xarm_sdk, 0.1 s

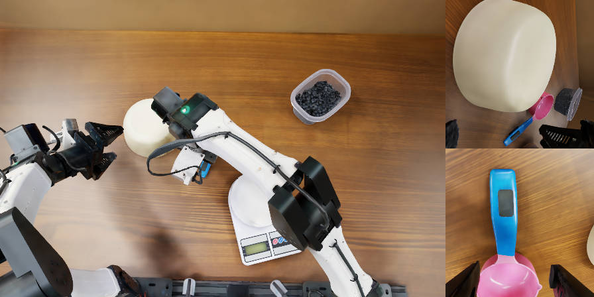R 340 87 76, 14 -4 -99, 40 92 2, 47. L 339 302 110, 60 -56 -57, 44 -38 82, 88. Camera 71 33 827, 34 1 -94, 2 -100 0
right.set_servo_cartesian([339.9, 86.9, 75.7, 178.9, 8.3, 156.1])
right.set_gripper_position(453)
left.set_servo_cartesian([338.6, 301.9, 109.6, 125.1, 1.0, 47.9])
left.set_gripper_position(848)

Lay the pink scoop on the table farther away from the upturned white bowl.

right.set_servo_cartesian([339.0, 76.9, 34.9, 181.1, 7.4, 157.3])
right.set_gripper_position(458)
left.set_servo_cartesian([338.7, 302.0, 109.7, 125.1, 1.0, 47.9])
left.set_gripper_position(850)
